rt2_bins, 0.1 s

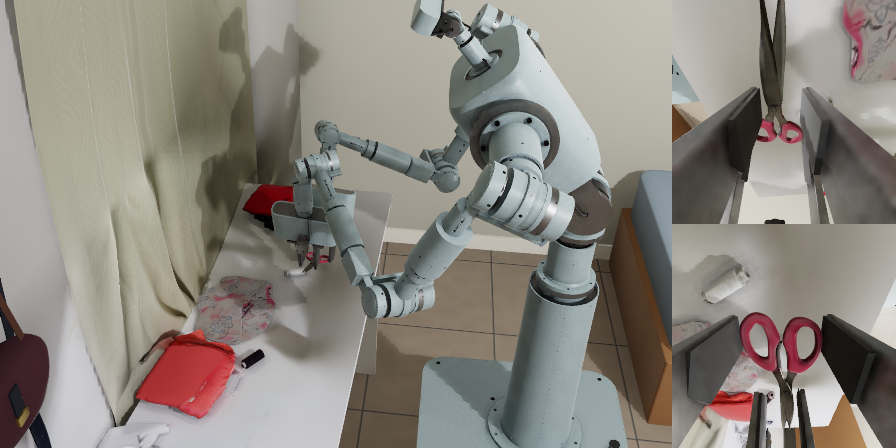R 568 -72 94, 5 31 -95, -99 17 0, 63. L 581 -8 118, 0 -22 -97, 99 -12 3, 31. Base. Head 0 66. Camera 288 1530 1298, 12 -82 -56, -99 -15 0

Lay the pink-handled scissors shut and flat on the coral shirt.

0 128 128 128 128 128 128 87 128 128 128 128 128 128 184 128 128 128 128 128
